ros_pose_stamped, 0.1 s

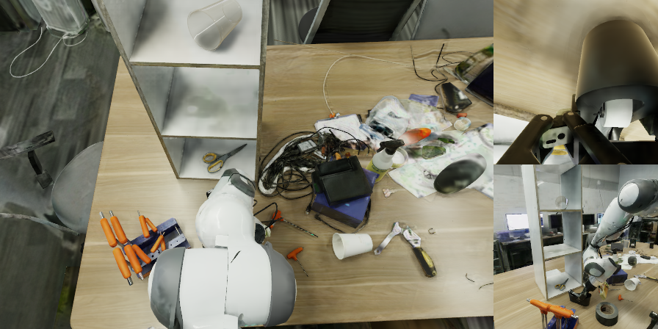R 614 24 43, 48 31 -82, -54 84 0, 59. Camera 225 -68 1155, 46 1 -89, 1 -100 0
pose: {position: {x: 0.6137, y: 0.0241, z: 0.0425}, orientation: {x: -0.266, y: 0.917, z: 0.085, w: 0.284}}
gripper: {position: 0.0592}

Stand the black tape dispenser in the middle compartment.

pose: {position: {x: 0.6144, y: 0.0165, z: 0.0842}, orientation: {x: -0.253, y: 0.921, z: 0.080, w: 0.286}}
gripper: {position: 0.0188}
